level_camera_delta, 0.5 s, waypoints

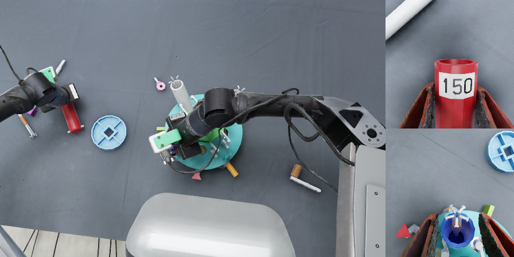R -52 862 191, -48 86 -15, -41 -7 91, 35. L -388 1008 360, -10 97 23, 92 0 40, 34. Camera 1027, 0 96 26, 100 0 0

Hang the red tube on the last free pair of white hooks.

R519453506492510504517 L511468496502505500487
